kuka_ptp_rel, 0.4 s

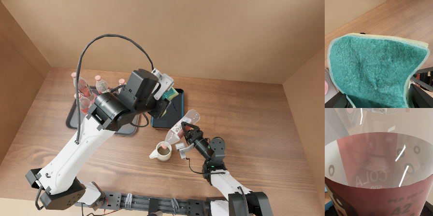R joints 8 78 15 54 -33 -103, 327 -110 177, 74 66 -12, 0 19 98, 62. L joints -38 94 115 -64 -1 0, 340 -4 385, 59 -43 -69, -59 -81 0, 56. Camera 26 -20 895, 48 2 -88, 8 -100 2

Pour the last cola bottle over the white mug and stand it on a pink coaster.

R: PTP_REL {A1 0.00, A2 0.15, A3 -0.08, A4 0.36, A5 -0.09, A6 0.77}
R: GRIP(49.0)
L: PTP_REL {A1 -2.72, A2 2.98, A3 2.40, A4 -1.41, A5 0.34, A6 -0.03}
L: GRIP(30.2)
